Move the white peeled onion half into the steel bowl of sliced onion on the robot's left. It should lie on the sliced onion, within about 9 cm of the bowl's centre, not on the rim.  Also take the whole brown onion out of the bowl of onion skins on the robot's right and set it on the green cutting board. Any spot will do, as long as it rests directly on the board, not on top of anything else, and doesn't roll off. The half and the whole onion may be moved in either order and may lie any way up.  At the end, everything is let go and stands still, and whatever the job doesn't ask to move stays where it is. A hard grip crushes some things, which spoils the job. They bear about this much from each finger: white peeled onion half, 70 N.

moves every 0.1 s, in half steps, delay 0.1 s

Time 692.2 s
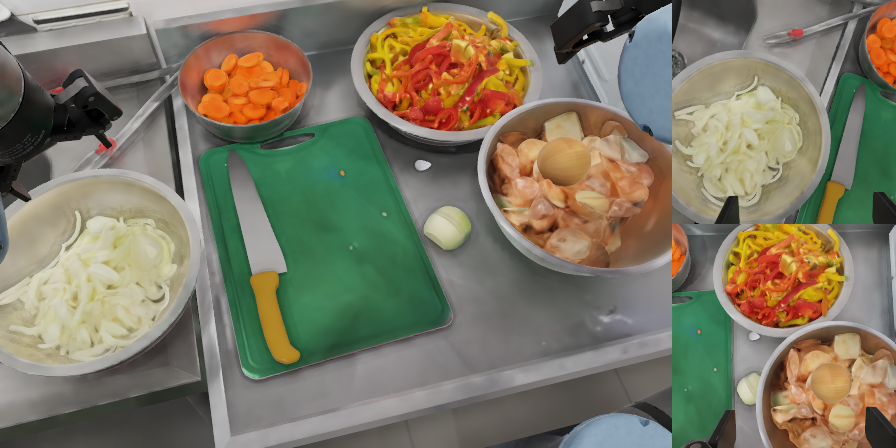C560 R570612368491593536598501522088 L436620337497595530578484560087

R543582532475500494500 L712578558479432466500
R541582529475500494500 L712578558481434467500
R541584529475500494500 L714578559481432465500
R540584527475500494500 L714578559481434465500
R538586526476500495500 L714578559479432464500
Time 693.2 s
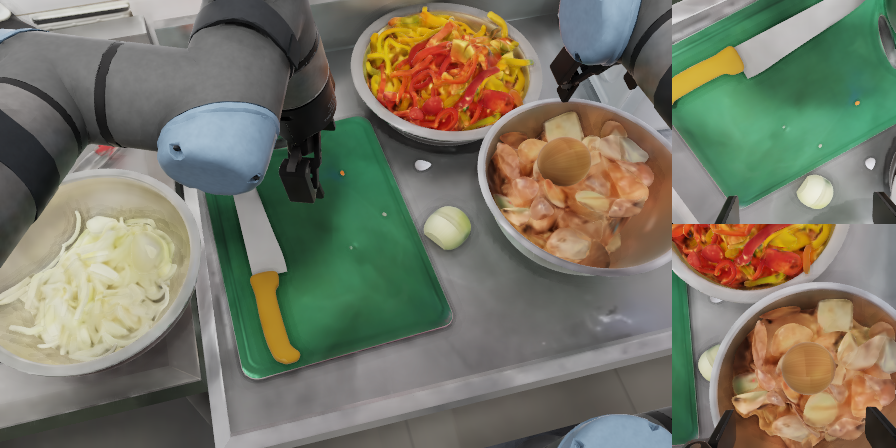C560 R581638376497599511598500522088 L499644355518597514513484598087

R521578515478500496500 L683636551479432464500
R517568512482500497500 L666652546479434464500
R514562508488500498500 L654666543481438467500
R510552507492500498500 L626664532485454474500
R506544506 L605658526489470482500
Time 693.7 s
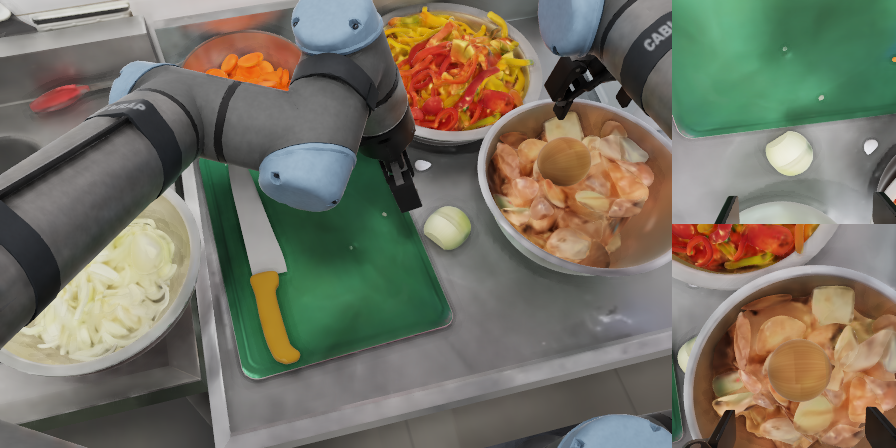C560 R584649378500600501598500521088 L525665363531594512477495597087

R505536504 L574628516495482490500
R506528502 L553600512497492495500
R504520501 L532566505
R502512501 L518540503
R502508501 L510522501
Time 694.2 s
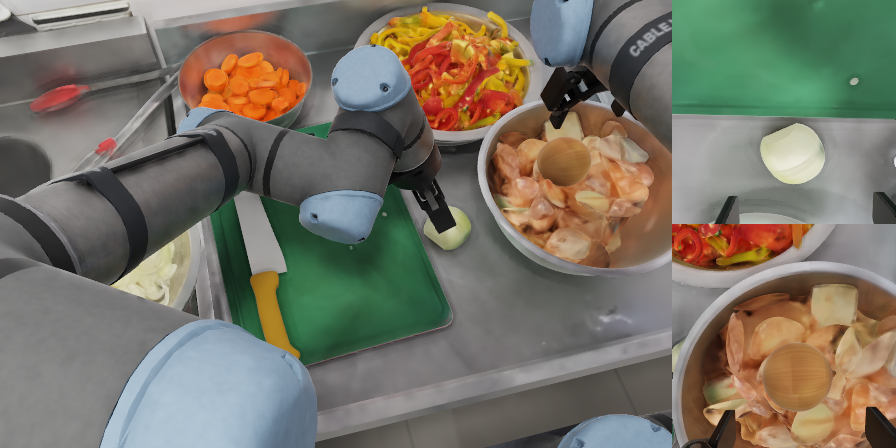C560 R585654379500600500598500521088 L537683366535593513467500594087

R502504501 L504512499
L502506499
hold
hold
hold
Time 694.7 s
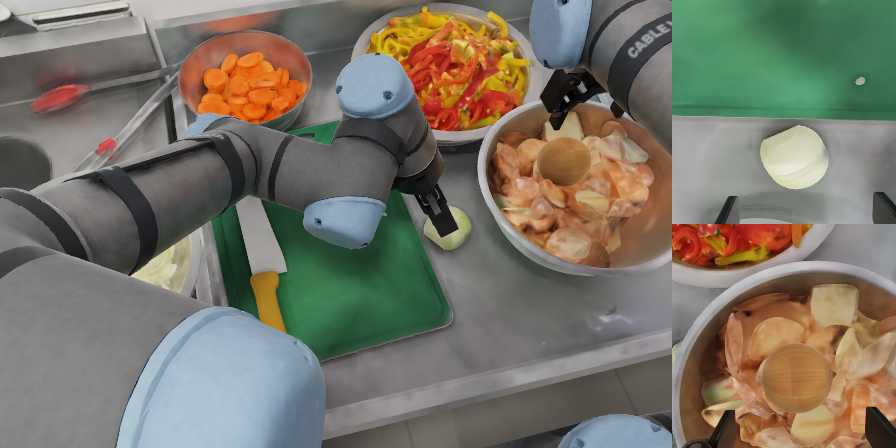C560 R585655379500600500598500521088 L537685366535593513467500594087

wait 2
R501520498 L508516502
R502540499 L516534503
R502568499 L528560504
R502590499 L538580507498498499500
R502598499 L539588510
R502600499 L541590510
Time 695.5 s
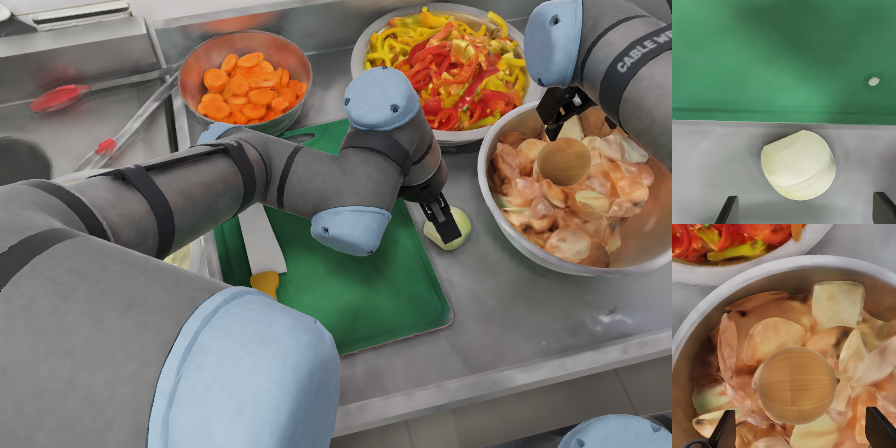C560 R585663379500600500598500521088 L541692366535593512467500594087

R502588499 L534580510
R501576498 L529568509
R501558498 L522552509
R500544500 L517540507
R500528500 L511526505
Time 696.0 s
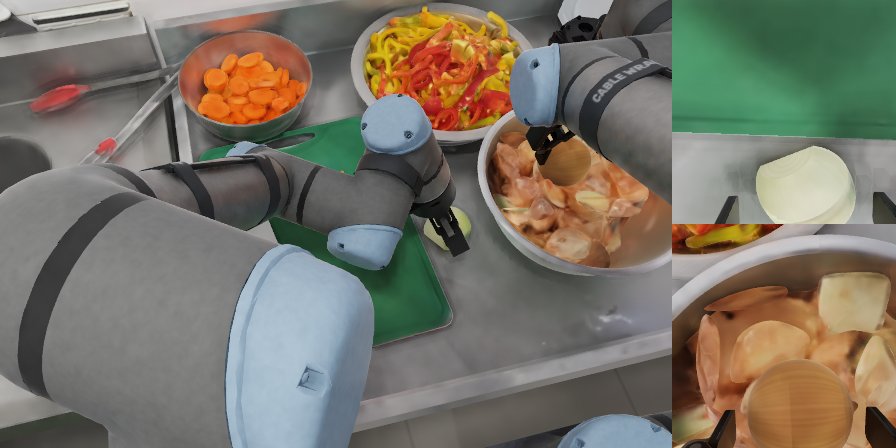C560 R585674379500600500598500521088 L545702367535593512466501594087

R500518500 L507516504
R500510500499500502460 L505508504502500501460
R500506500499500502460 L503504503502500501460
R500502500499500502460 L503502503502500501460
hold
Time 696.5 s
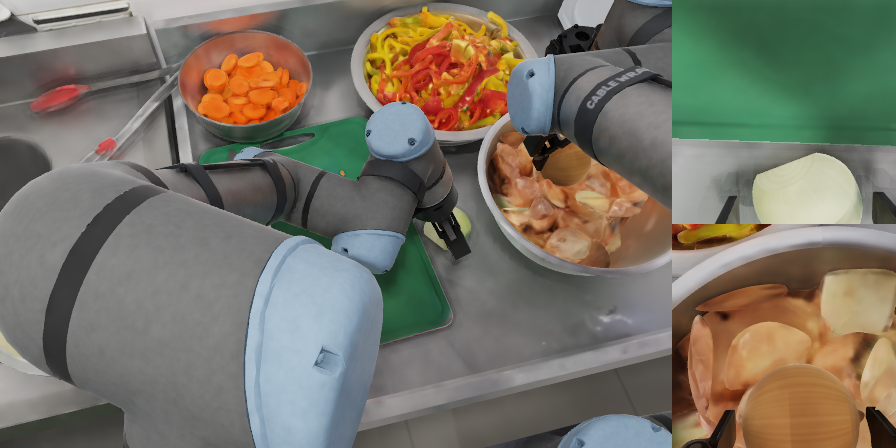C560 R586677379500600500598500522081 L546705368535593512466500594079

R498500499500500500460 L500498500500500500460
R498500499500500500460 L500498500500500500460
R498486499500500500460 L490478497498500499460
R500470500 L483456493
R496444499 L462416486
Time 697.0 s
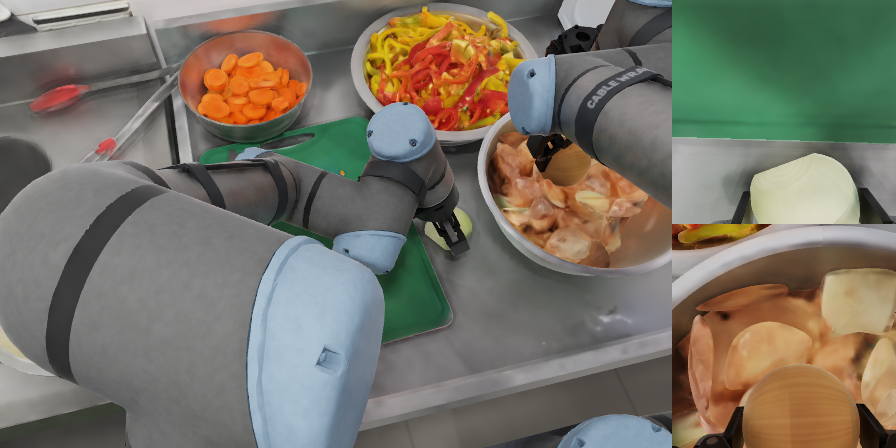C560 R586677378500600499598501522076 L546705368535593512466500594071

R494418500 L445382483
R471398493 L408360474500510500490
R448384484 L374350466500518500490
R413400471 L339364459500536500490
R384420461 L311382453500550500490
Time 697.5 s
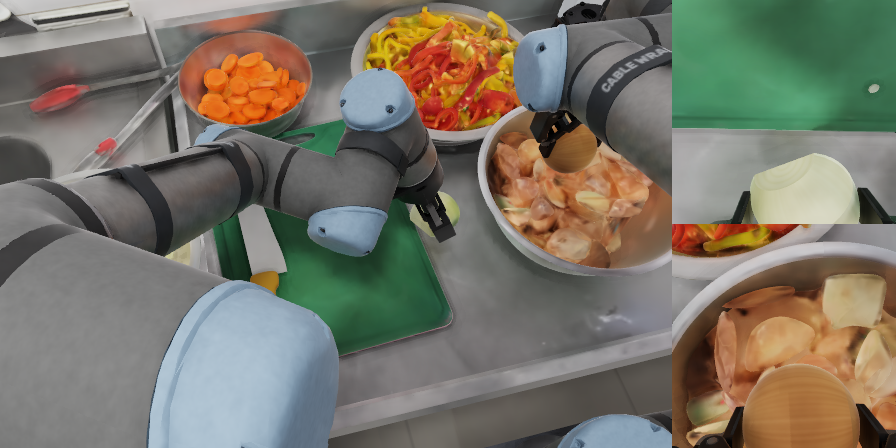C560 R583666378500600499598501521076 L536689365536593511469501595071

R360448453 L294402450500562500490
R346468449 L284416449500568500490
R339484445 L278424447501572498490
R336492442 L276428447501574498490
R334496441 L274430446501576498490
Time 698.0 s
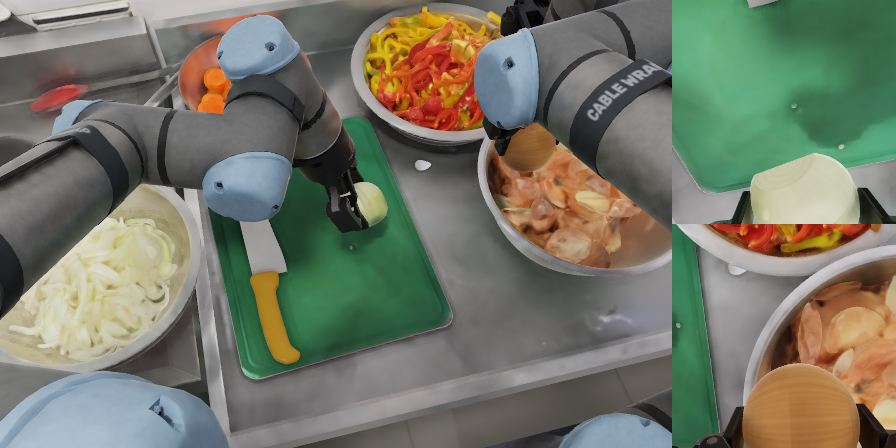C560 R560658370500600499598501521076 L502673358536593498504501600071

R335500439 L275432444501576498490
R335510439 L272438445501576498490
R336520440 L270444445501576498490
R343542444 L268456444501576498490
R349562446 L267468442499576498490
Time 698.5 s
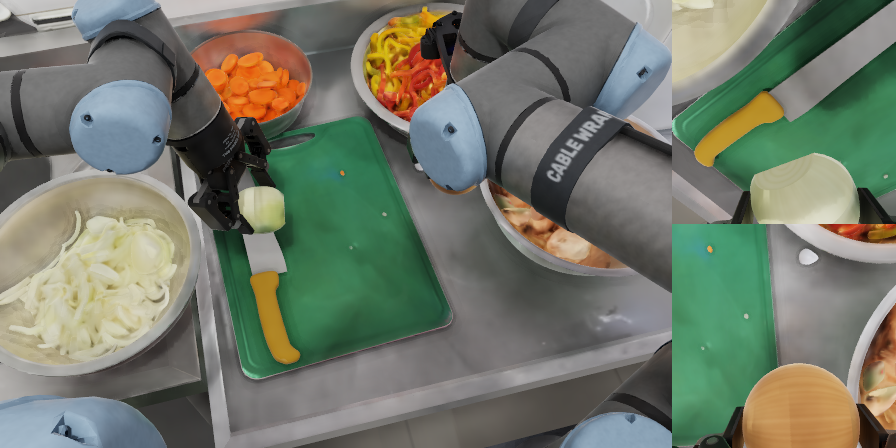C560 R538659362500600499598500521076 L471665351534593485539500592071

R368592454 L265478441498576499490
R385616459 L263486441498576499490
R412634467 L271516443500564500490
R434644476 L278542445501554498490
R457638483 L322584454499536498490
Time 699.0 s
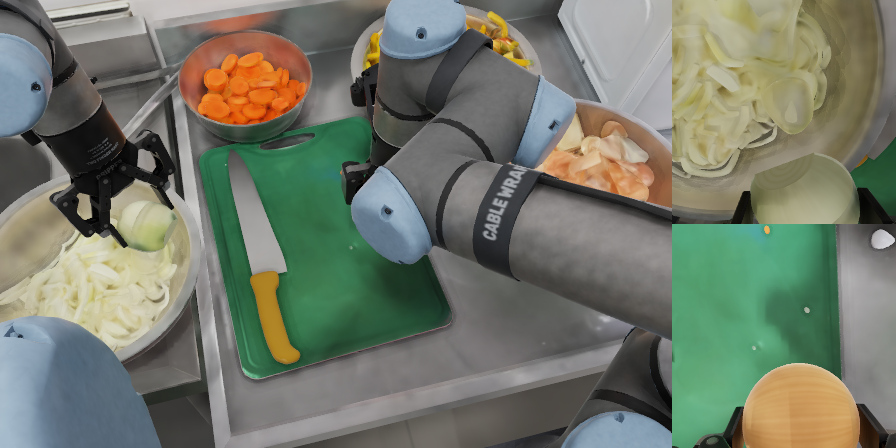C560 R517675356500600499598500522076 L433663343525593473573501569071

R474628488 L365618463499522498490
R485608493 L414622474498512499490
R493588496 L449618482500506500490
R497566497 L474590488
R498548499 L488566492
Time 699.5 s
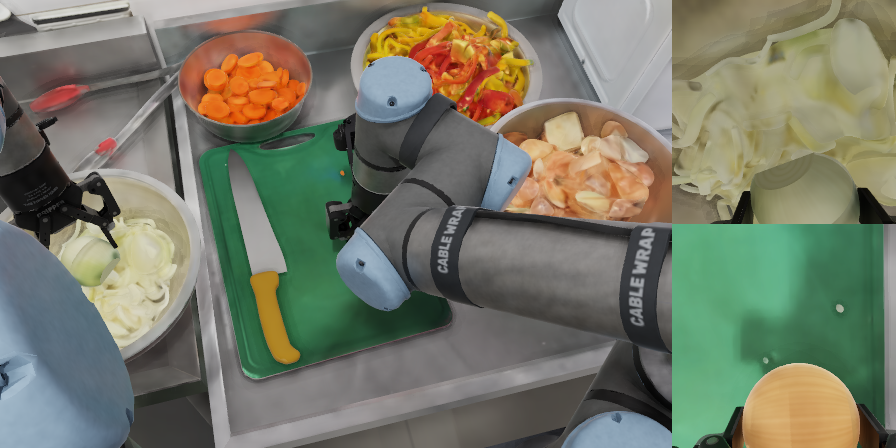C560 R514691354500600499598500521076 L417678339523593470579500561071

R498532499 L495542494
R498520499 L497526497
R498512499 L499514498
R498506499 L499508498
L499504498
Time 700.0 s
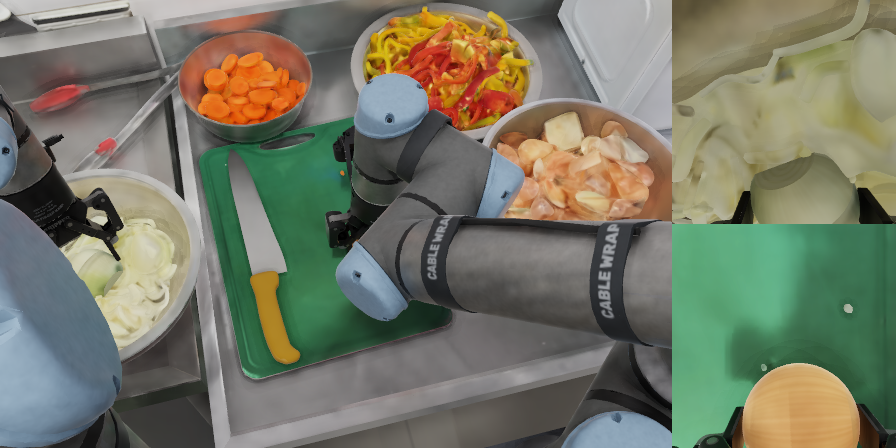C560 R514696354500600499598500521076 L416685339522593471579500561071

hold
hold
R500500500500500500514 L501500498500500500517
R500500500500500500512 L501498498500500500517
R500500500500500500512 L501498498500500500517
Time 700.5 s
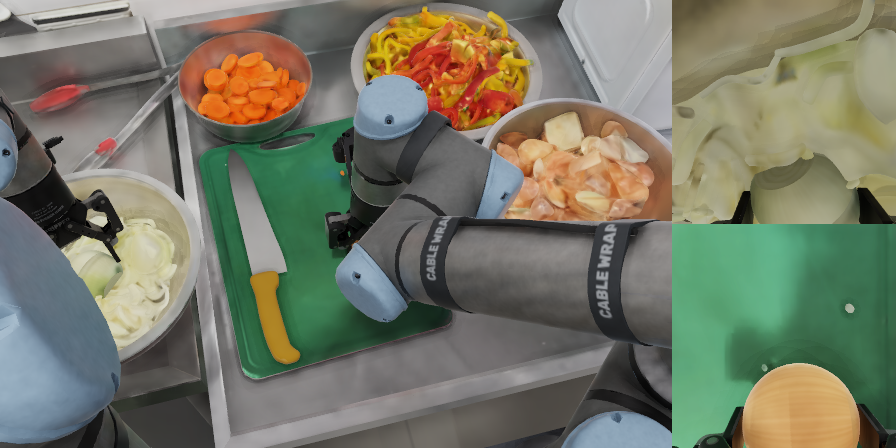C560 R514697354500600499598501521076 L416685338522593470579500561071

R500500500500500500512 L500498500500500500517
R500488500500500500512 L500486500500500500514
R500476500 L500474500
R500442500 L500440500
R499410502 L499410502
